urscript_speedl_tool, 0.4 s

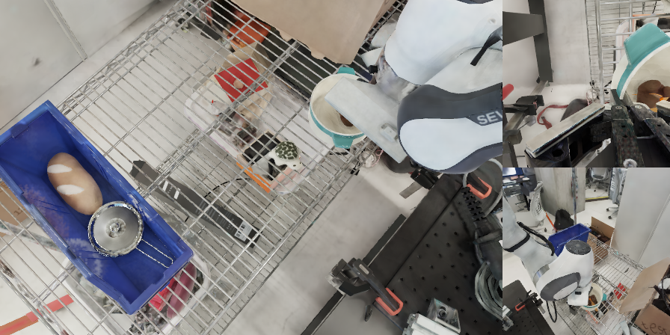R 211 651 318, -1 100 2, -72 -2 70, 3. Camera 748, 0 94 35, 100 0 0

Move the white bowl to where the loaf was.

speedl(in_tool([0.001, 0.000, 0.047, 0.00, 0.01, -0.01]), a=5)
rq_move(254)
